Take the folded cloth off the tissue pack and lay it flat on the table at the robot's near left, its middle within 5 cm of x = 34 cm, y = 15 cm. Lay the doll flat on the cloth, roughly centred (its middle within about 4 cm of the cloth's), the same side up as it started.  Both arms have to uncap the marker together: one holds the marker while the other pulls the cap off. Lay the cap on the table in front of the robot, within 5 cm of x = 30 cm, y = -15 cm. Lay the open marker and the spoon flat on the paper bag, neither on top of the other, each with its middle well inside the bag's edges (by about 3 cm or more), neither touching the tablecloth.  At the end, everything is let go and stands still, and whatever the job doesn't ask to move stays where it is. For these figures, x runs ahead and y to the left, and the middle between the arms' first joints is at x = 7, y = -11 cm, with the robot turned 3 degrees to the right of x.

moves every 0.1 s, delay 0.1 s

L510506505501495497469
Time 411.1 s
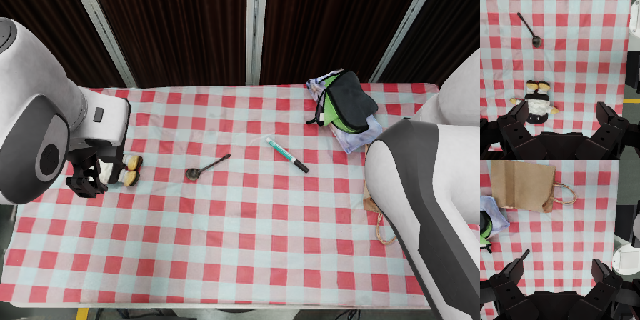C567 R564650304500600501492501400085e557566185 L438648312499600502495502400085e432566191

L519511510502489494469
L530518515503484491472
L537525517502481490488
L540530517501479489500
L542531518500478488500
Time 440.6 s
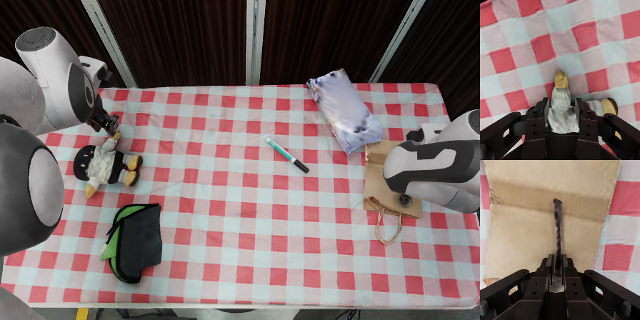C567 R604720325499600501600501498010e578569258 L408705360500600499594500467034e433570271

R500496498 L501497497
R500496497 L501497497
R499497497 L501499497
R499498496 L501500497
R499499496 L501501497
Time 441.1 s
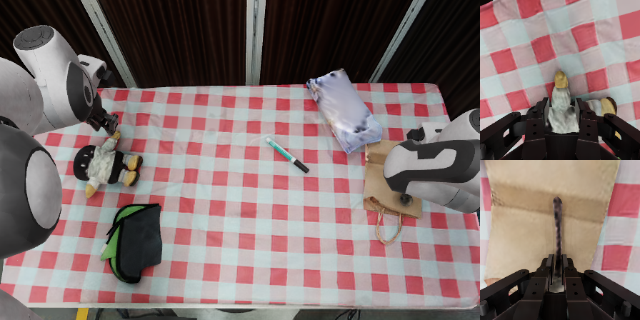C567 R604719325500600502600500498010e578568257 L408704360500600499594500466034e433570270

R499500497 L501501498
R499500498
hold
hold
hold
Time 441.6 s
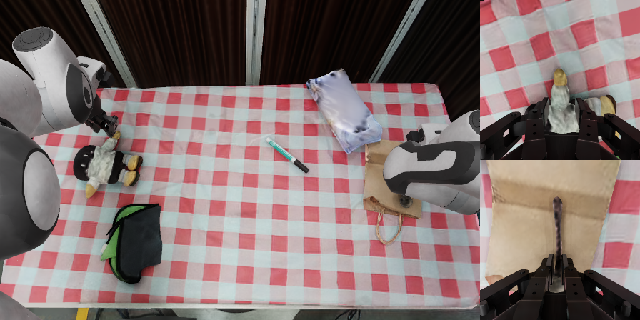C567 R603719324500600501600500498010e578568257 L408704359500600499594499467034e433570270

hold
hold
hold
R500500500499500500528 L500500501500500500520
R500499500499500500528 L500500501500500500520
R501493501500500500528 L500500501500500500517
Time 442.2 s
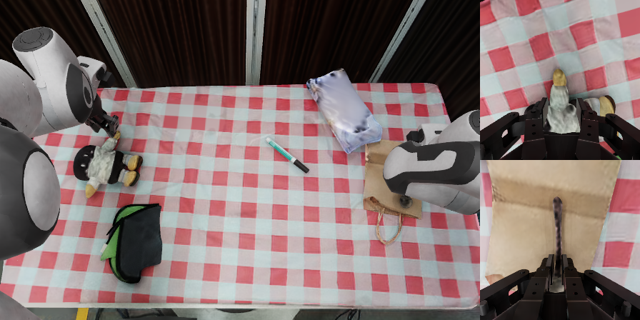C567 R603719324499600501600501498016e577568256 L408704359501600499594499467044e433570270

R501487502500500499516
R491480506500496500500
R482475509500492500500
R470476513500488500500
R463480515501487500500
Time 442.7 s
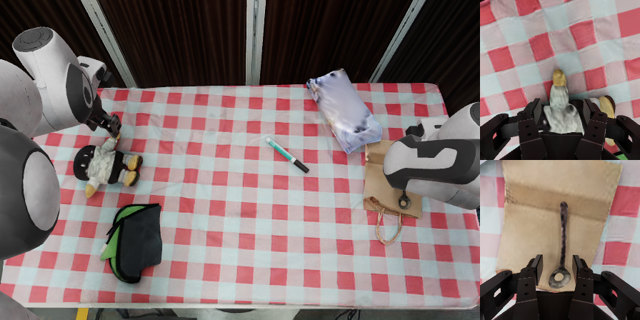C567 R601713325500600500600500502038e575566253 L408704359501600499594499467054e433570270

R459485516500487500500
R457490515500488500500
R457493515500488500500
R457495517500489500500
R458495518500488500500
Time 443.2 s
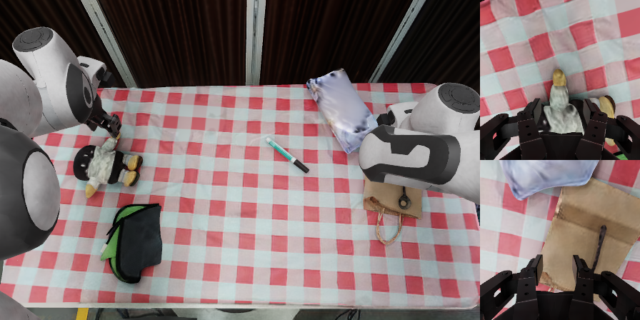C567 R585708331500600501598500518038e569564250 L408704359501600499594499467054e433570270

R458496519500488500500
R459496521500487500500
R459497521500487500500
R459499522500486499500
R459502523500486499500
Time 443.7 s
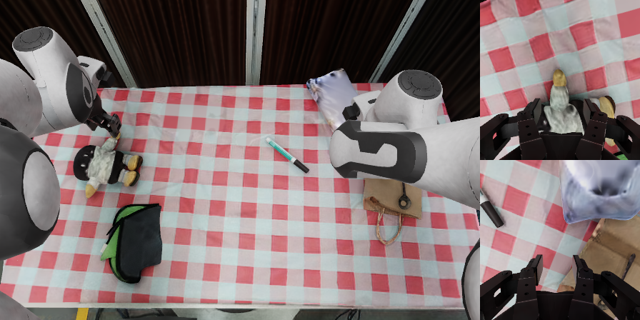C567 R568705336499600501595501532038e565564251 L408704359501600499594499467054e433570270

R459505523499485499500
R460508524499485499500
R460511526499485499500
R460514527499485499500
R459515527499486499500
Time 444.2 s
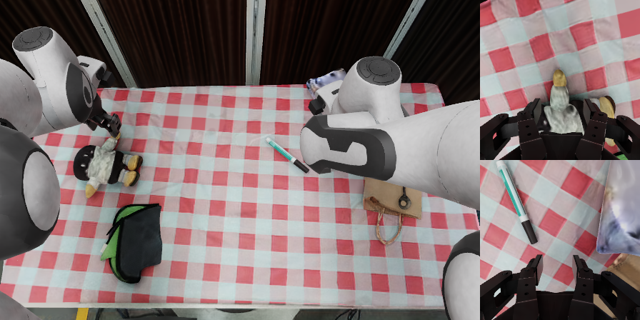C567 R552703342499600501588500547038e562564254 L408704359501600499594499467054e433570270

R459516527499486499500
R458517528499487499500 L498513501500498500500
R459517528499487499500 L496524501
R471516523499491499500 L496524501
R474515522500492499500 L495530501
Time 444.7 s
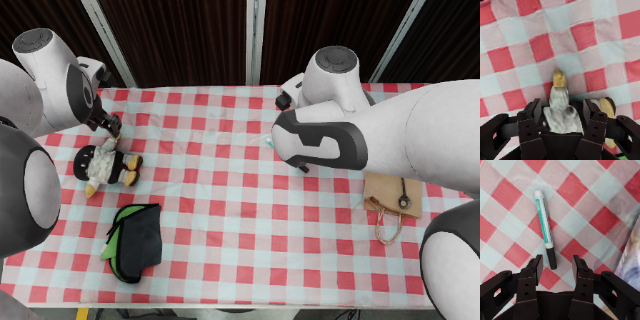C567 R536704348499600501579501561038e560568260 L408706359501600499595498468054e433570271

R477515520500492499500 L497531501
R478514519500492499500 L497529502
R483513516500494499500 L498522503
R485513515500494499500 L498519503
R487513515500494499500 L498516504
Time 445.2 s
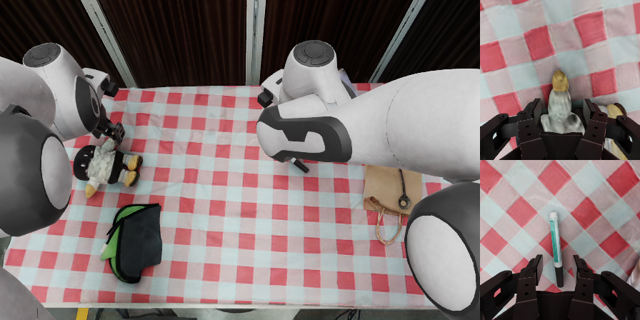C567 R527706352498600501574501567038e559570265 L407714358501600499595498469054e433574276

R488513514500495498500 L498515504
R489513514500495498500 L498515504
R490513513500495499500 L498514504
R491513513500495499500 L498514504
R491513512500495499500 L498514504
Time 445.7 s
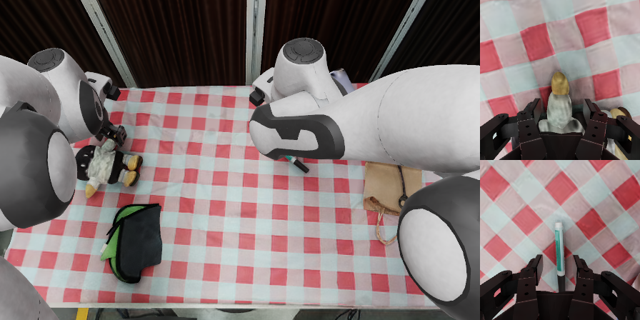C567 R523706353498600501571501570038e558572267 L407718358501600499595498469054e432575278

R491513512500495498500 L498513504
R493512511500496498500 L498511504
R495512511500497499500 L498509504
R497512510 L498507504
R499512509 L498506504
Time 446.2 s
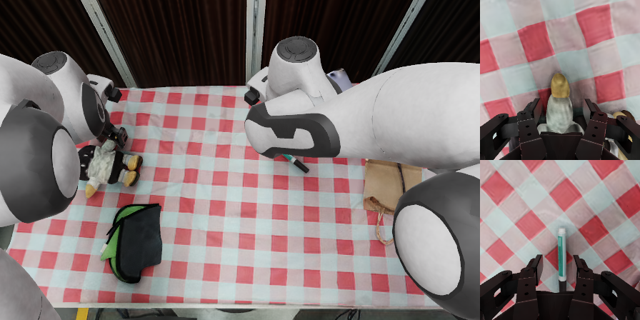C567 R521706354498600500570501572038e557573268 L407720358501600499595498469054e432577280

R499511509 L498505503
R499511509 L499504502
R499510508 L500502501
R499508506
R500505504
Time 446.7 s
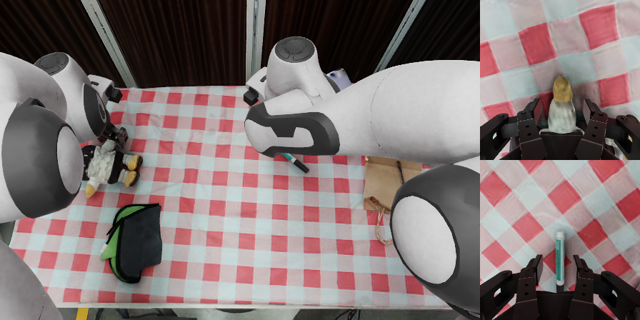C567 R521709356498600500568501573038e558574270 L407722359501600499595499468054e432578281

R501501502
R501498500
R501497499
R501497498
R501497498
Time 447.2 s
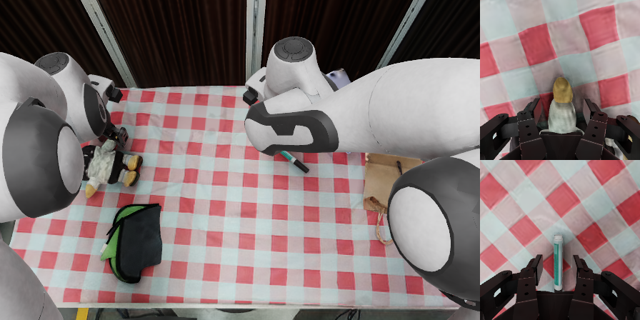C567 R520710357498600500568501573038e558576272 L407722359501600499595499468054e432578281

R501497498
R502497498
R502497498
R502497498
R501498498
R501499497
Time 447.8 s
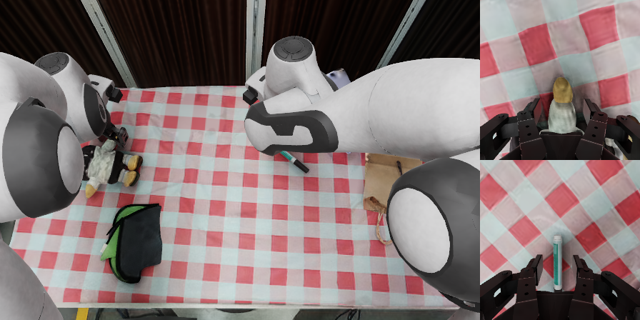C567 R521710357499600500569501573038e558575272 L407722359501600499595499468054e432578281

R501500497
R501500497
R501500498
hold
hold
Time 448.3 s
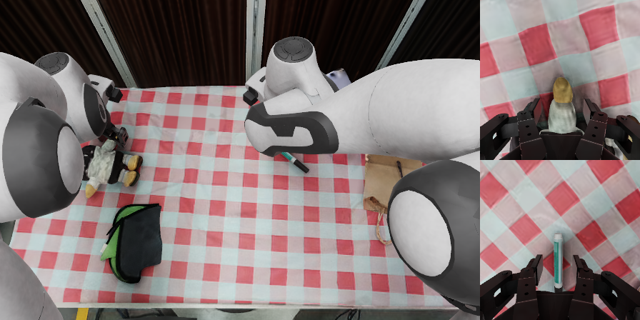C567 R521709356499600500568500573038e558575271 L407722359501600499595499468054e432578281

hold
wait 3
L500501498500499500460
L500501498500499500460
L500501498500500500460
L500500499500500501465
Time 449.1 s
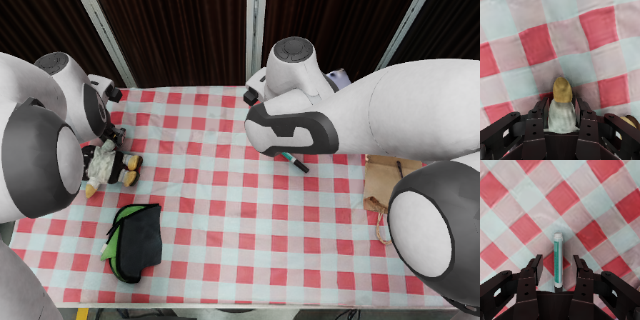C567 R521709356499600500568500573038e558575271 L407721359501600499595499469031e432578281

L500500499500500501473
L500500500500500501473
L500500500500500501473
hold
L500492499
L500484498
L504479487
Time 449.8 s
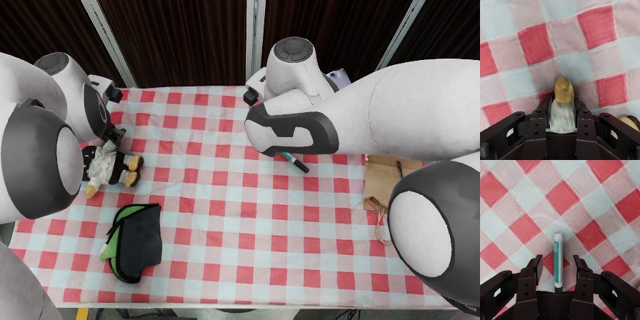C567 R521709356499600500568500573038e558575271 L407721359501600500595499468027e433577280

L508476476500498501490
L512478464
L515480457
L516484455499498501490
L516486455
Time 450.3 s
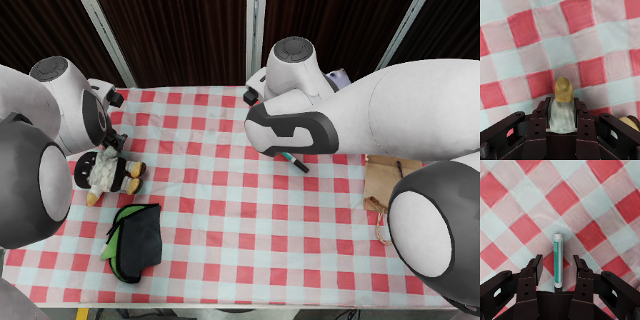C567 R521709356499600501568500573038e558575271 L412715350501600499595499470027e434571272

L515489456
L515489457
L514490458501499501490
L515490459
L515490459
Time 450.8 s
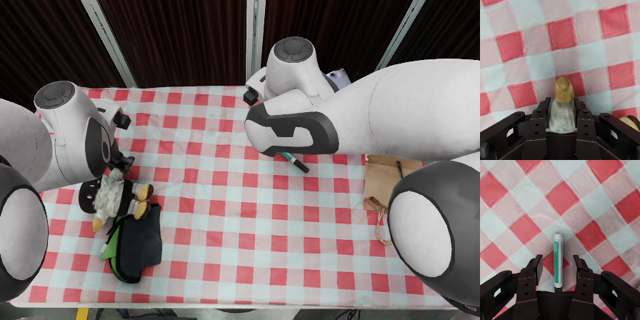C567 R521709356499600501568500573038e558575271 L419713334501600498596499471027e434565260

L515491460501499500490
L515491461502498500490
L514492463
R499509499 L513494466
R500517499500499500500 L512496470
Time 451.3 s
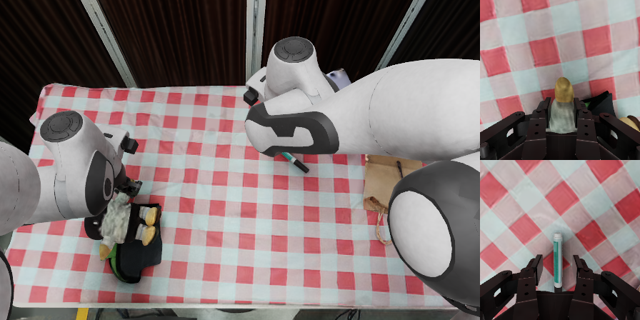C567 R521709357499600501569500573038e558575271 L425712318501600498596499472027e433561249

R500518498 L508496481501499500490
R500523499 L506498487
R500524500 L505500492501498501490
R499524501 L504502495
R498519501 L503501498
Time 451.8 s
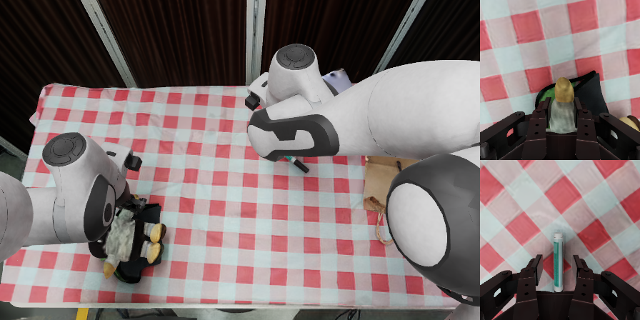C567 R522714356498600500568501573038e558576273 L428713309501600498597498474027e431559243

R497517501 L503502501
R497515502 L501503504
R498514503 L501505506
R498514503 L500506506
R498514503 L500508506
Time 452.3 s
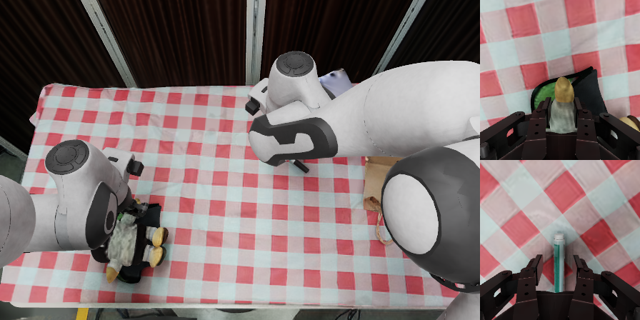C567 R522718355498600500568501573038e558578275 L429714307501600499597499474027e432559243

R498515503 L500510506
R497513504 L499509507
R497510504 L499508507
R497508504 L499506508
R498506505 L499505508
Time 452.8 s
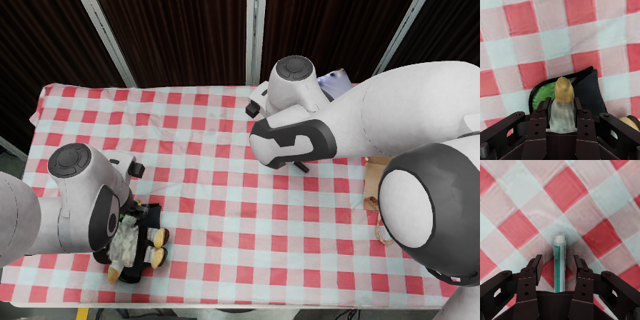C567 R522720355498600500568501573038e558580277 L429715306501600499597499475027e432559245

R498506505 L499504508
R498506505 L499504509
R498506505 L499504508
R498505504 L498503507
R498503503 L498502506
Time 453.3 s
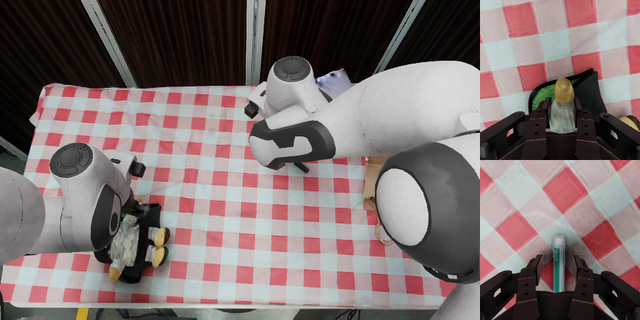C567 R521721355499600501568500573038e558580277 L429716307501600500597499475027e433560246

R500501502 L498501504
hold
hold
R501498499 L500499498
R500499498 L501498498
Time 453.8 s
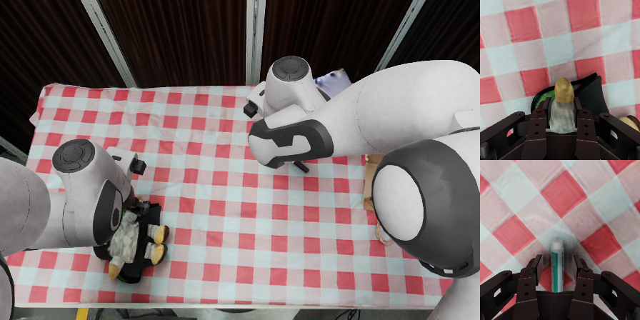C567 R521722356499600501568500573038e557581278 L429717309500600499597500475027e433560249

R500499498 L501498498
R500499498 L501498498
R500499498 L501498498
R500499498 L501498498
R500499498 L501498498
R500499498 L501498498
R500499498500500500462 L501498498501500500521
R500499498500500500462 L501498498501500500521
R500499498500500500464 L501498498501500500521
R500499498500500500480 L500498499501500500512
R500499498500500500486 L500498499
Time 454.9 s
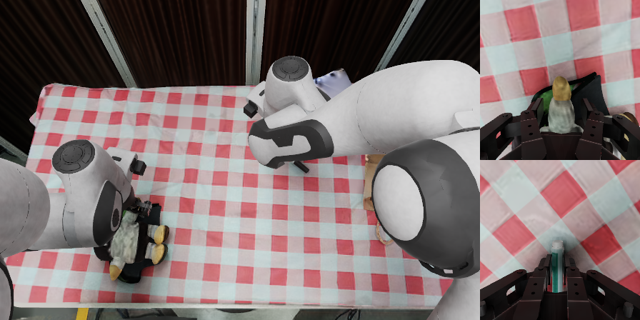C567 R521722356499600501568500573014e557581278 L429717308500600499597500475048e433560248

R500498498500500500486
R500498498500500500486 L499493500
R500498498 L499488500
R500490497 L502477500
R499481496500501500490 L504467499
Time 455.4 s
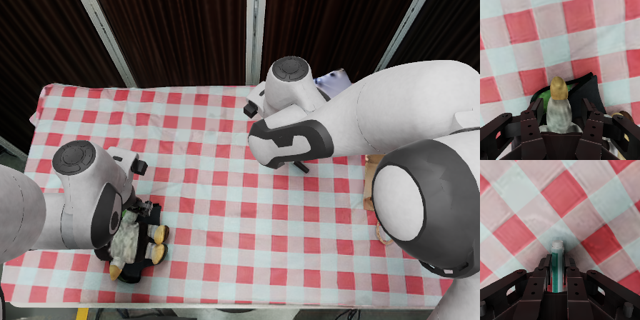C567 R521722356499600501568500573014e558581278 L430715309500600501596500474048e432560245

R496477491499508505490 L515464498499497496500
R495476485499515509490 L525464497499495493500
R492477474497521513490 L535470495499494492500
R491478468497523514490 L543477494498494492500
R488479461497523514490 L548483493498494492500
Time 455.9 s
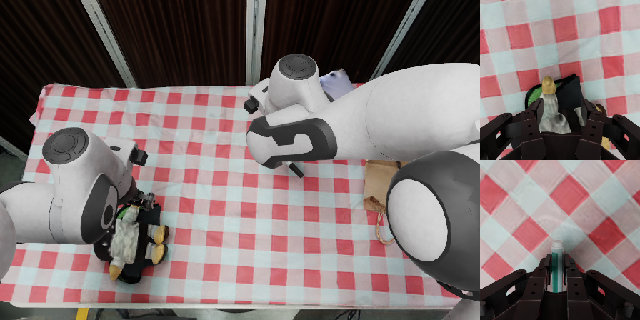C567 R518716352491600501577506564014e559576273 L436703309505600501597496477048e429558230

R486480457497522514490 L550487492497494493500
R485481455496521512490 L549490492497495493500
R485481455496519511490 L549491491497495494500
R486481456496519511490 L548491490497495493500
R486482457496519511490 L549491488497494493500
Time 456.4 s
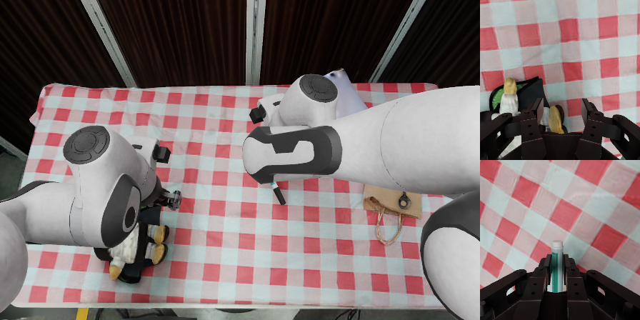C567 R511710336475597499589523539014e560569262 L453699307512599502598488482048e428558224

R488483460496519512490 L548491486497494492500
R489484463495518512490 L548491484497494492500
R491485468496517511490 L548491482497494492500
R491486473496515510490 L547490481497494492500
R491487478496512509490 L547490480497494492500
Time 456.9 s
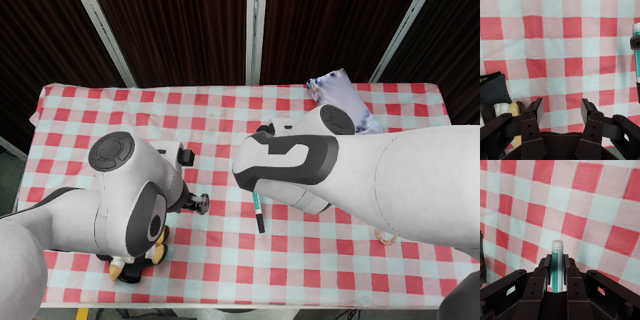C567 R506706320461592500591538513014e557563251 L470696303520598501597480489048e427558222

R490487482496509508490 L546491479497494492500
R491488488497506507490 L545491478497495492500
R491489493499504506490 L544492478498495492500
R492490498500502505490 L541495479498494492500
R492491501501501505490 L539499480498494493500
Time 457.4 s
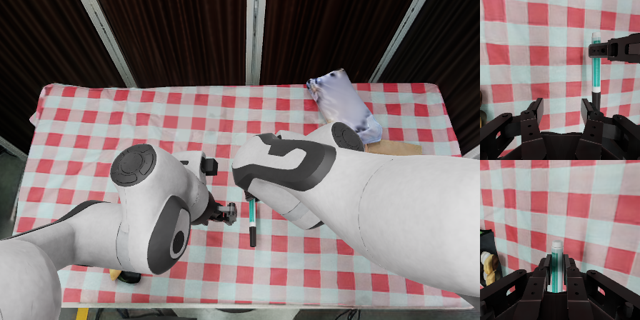C567 R505704313457590500590543500014e552561243 L486693295529596500596471495048e426558220

R492492502501500505490 L533505484498495494500
R492492503501499505490 L528510487499496496500
R492493503501499505490 L522516492499498498500e525497523
R492492504501499505490 L517521496e532497527
R493493505501499504490 L513524500
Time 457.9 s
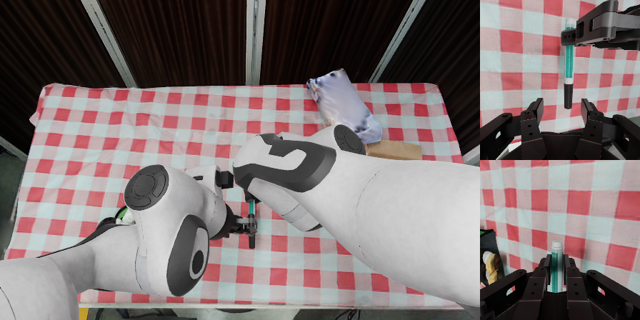C567 R504704312456590501590544498014e552561242 L496693290536593501593464500048e425558222

R494493505501499503490 L511520503
R495495505 L512518505
R496498503 L513516506
R498500501 L513516506
L512515506
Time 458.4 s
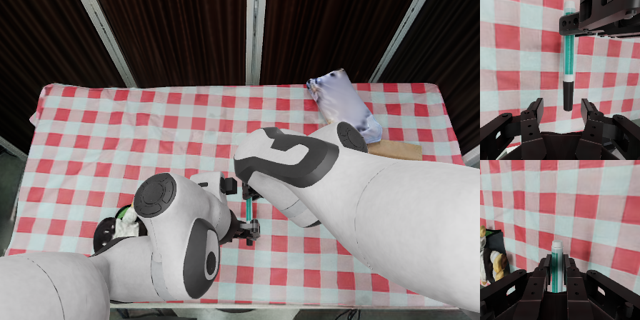C567 R503701314453588501588547500014e551560241 L498698288536593501593464500048e431558227

L511516506
L510516507
L509514507
L508511507
L507509507
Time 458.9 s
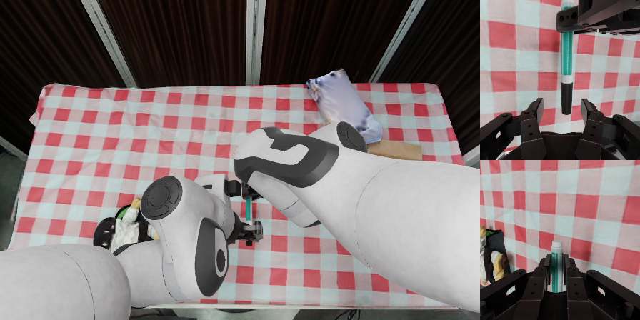C567 R503701314453588501588547500014e551560241 L499700288535594500594465500048e435558230

L507508507
L507507507
L506507506
L505507505
L503507503
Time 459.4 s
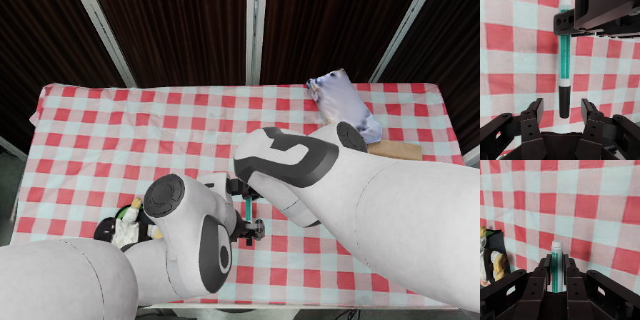C567 R503701314453588501588547500014e551560241 L500701289536593500593464500048e437558231

L501506502
L500503501
hold
L500498499
L500497499
